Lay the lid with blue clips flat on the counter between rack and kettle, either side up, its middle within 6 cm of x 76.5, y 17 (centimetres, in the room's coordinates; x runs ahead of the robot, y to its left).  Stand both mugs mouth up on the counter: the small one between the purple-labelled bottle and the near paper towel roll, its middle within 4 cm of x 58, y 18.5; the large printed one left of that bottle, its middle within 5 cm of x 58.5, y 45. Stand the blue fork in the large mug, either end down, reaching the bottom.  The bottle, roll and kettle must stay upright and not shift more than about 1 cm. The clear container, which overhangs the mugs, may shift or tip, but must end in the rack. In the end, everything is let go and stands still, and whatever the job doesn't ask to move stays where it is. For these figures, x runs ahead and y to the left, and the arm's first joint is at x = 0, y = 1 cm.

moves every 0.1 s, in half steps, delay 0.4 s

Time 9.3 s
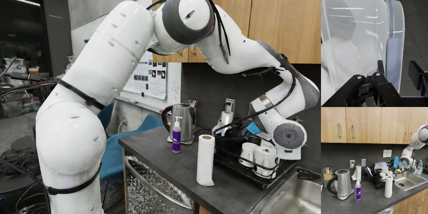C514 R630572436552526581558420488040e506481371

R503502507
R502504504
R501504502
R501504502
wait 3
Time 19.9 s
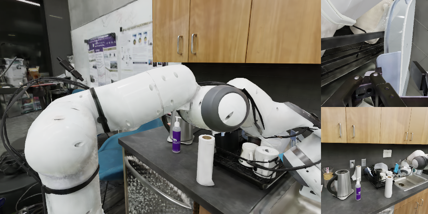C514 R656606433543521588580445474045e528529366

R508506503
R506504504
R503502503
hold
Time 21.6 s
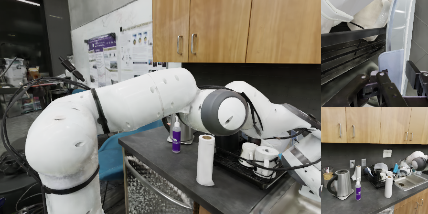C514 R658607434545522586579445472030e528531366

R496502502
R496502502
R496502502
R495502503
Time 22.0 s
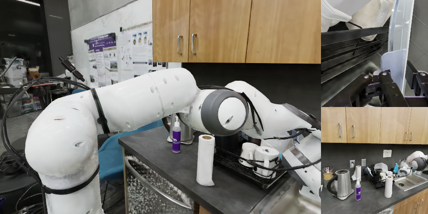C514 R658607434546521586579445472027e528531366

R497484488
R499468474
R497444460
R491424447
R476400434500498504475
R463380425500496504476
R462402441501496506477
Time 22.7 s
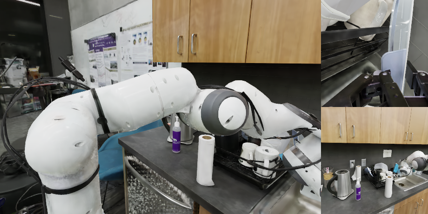C514 R659605433546521586578444472025e528530366

R463430462501496506477
R465464481501498506490
R468488493501496506490
R473494495501496506490
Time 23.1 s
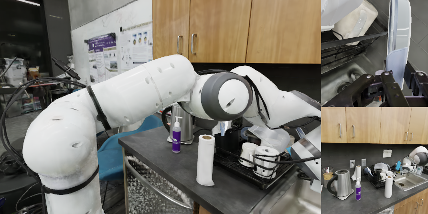C514 R660594425547520586577443472022e528521363

R479492497
R486486493
R493486494
R497490495
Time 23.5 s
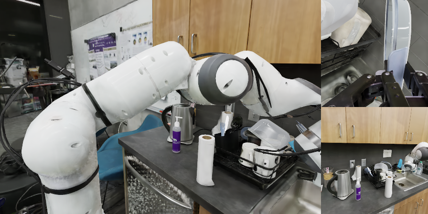C514 R657588422547521586577443472021e527512362

R500496496
hold
R502504499
R503504501
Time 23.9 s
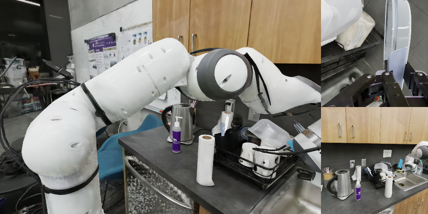C514 R655587422545521587578444473021e526510362

R503504503
R503502503
R503502503
R503502503
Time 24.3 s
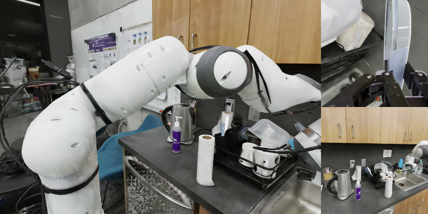C514 R655587421545521587579445473021e526509362

R503502503
R503502503
R504502500
R504502500
R504502500
R504502500
R504502500
R488460512492496486490
R472418521486490474490
R455380532478486462490
R440354532475484456490
R423356533473482455490
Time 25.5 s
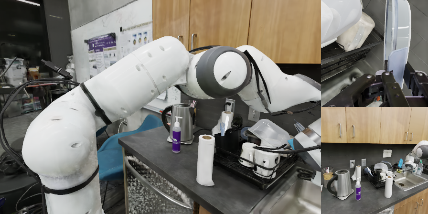C514 R655586422545522587579445473021e525507362

R411368532472484453490
R401398539473484455490
R393422545473484455490
R391454550474484457490
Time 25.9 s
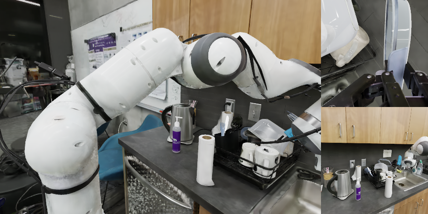C514 R652569429541521589568428486021e521499364

R392474552475484461490
R405488542480486467490
R407496543481486469490
R410500544482486466490
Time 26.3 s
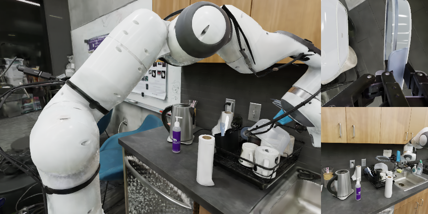C514 R643555436537522590553415499021e514488365

R413500545483486468490
R409498551483486468490
R406496554484486465490
R410496553485486467490
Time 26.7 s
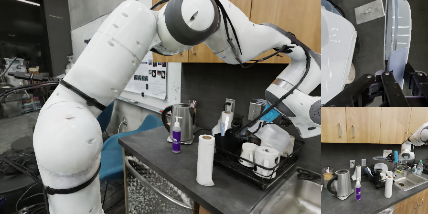C514 R631552446532523592535407511021e507481368

R410496553484486465490
R410496553484486465490
R412496549484488465490
R411496550484486465490
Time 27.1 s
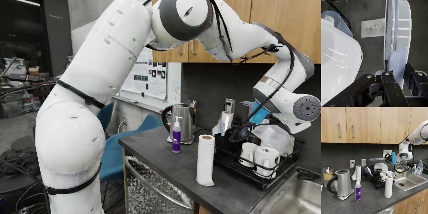C514 R622553454528525593522404519021e504479369

R409496551484486465490
R413496546485486467490
R412496547484486465490
R411496550483486464490
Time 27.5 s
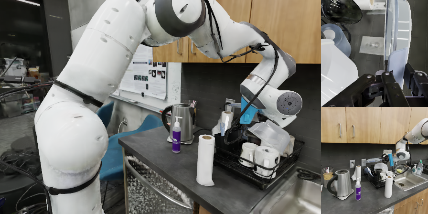C514 R612553464523526594505404526021e500476372

R413498546484486465490
R412500547481484464490
R410500548481482463490
R424502535482486466490
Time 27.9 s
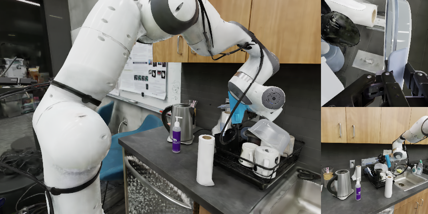C514 R602553474520528594488406531021e496474374

R425504537480482465490
R425508539475480461490
R430512539472478458490
R435514541471476456490
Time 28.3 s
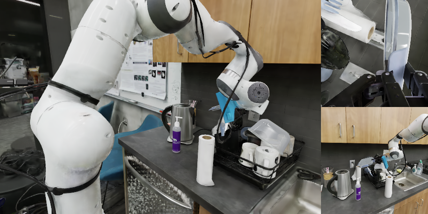C514 R591553485516532593469412536021e492473377

R449516537468476455490
R461518531467476456490
R475524527467476456490
R483528525465476457490
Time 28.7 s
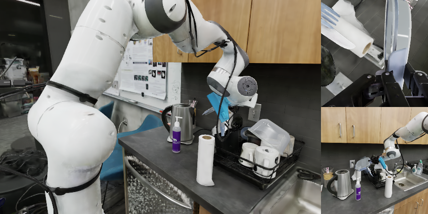C514 R583555491512539591454421540021e490473379

R489534525465476457490
R493538528465476457490
R495538528466476459490
R495536528466476459490
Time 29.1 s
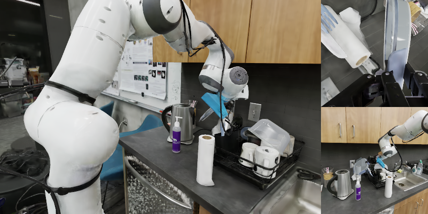C514 R577557496509551585435438544021e487473382

R495536528466478460490
R498534529466478460490
R496534530466478460490
R498532529466476460490
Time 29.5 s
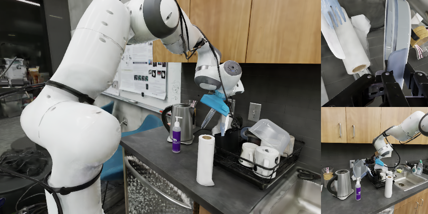C514 R575562500509564576419460543021e485475386

R498532529466476460490
R498532529466476460490
R501530530466476460490
R501530530468476460490
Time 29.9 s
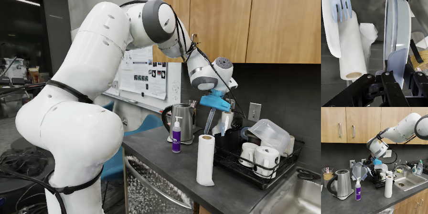C514 R573568504513576564408485536021e483479392

R501530530468476460490
R501530530468476460490
R501530530468476460490
R502530532468474460490
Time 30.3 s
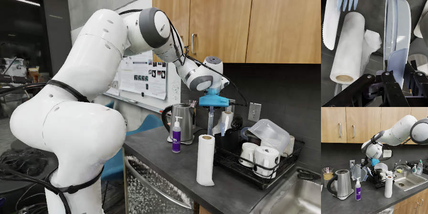C514 R571572508520584551403508525021e479483398

R503530530470476463490
R505526526472478467490
R507522521477482473490
R508514514485486481490
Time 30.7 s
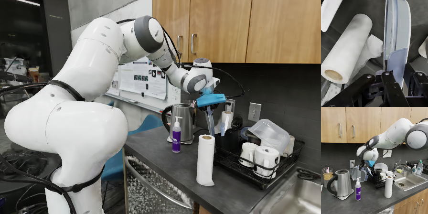C514 R570577512530587540405528510021e475488404

R509512509486488484490
R508512507484488485490
R506512508484488483490
R502516510482488484490
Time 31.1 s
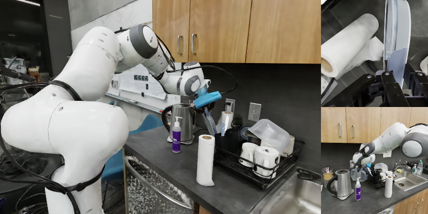C514 R569580515538586533409541498021e471493409

R502514508485490487490
R502510504490494493490
R505506497492496497490
R508502494
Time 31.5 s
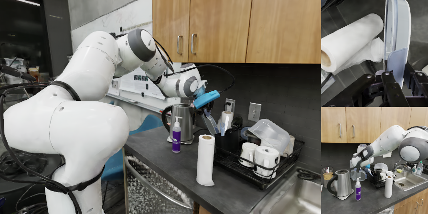C514 R569581517544585529413548490021e469497411

R507500492
R506502493
R504502494
R503504497
